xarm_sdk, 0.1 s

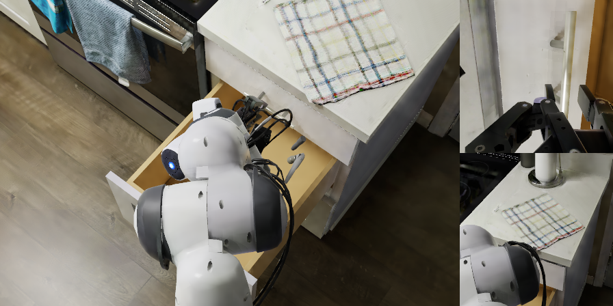R 710 -138 -113, 60 -59 -54, -38 39 -84, 32. Camera -57 0 1296, 43 -4 -90, -9 -100 0
arm.set_servo_cartesian([710.4, -138.0, -113.1, -122.6, 0.5, -135.1])
arm.set_gripper_position(311)

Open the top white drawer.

arm.set_servo_cartesian([724.0, -145.8, -133.2, -123.1, 0.0, -133.5])
arm.set_gripper_position(310)
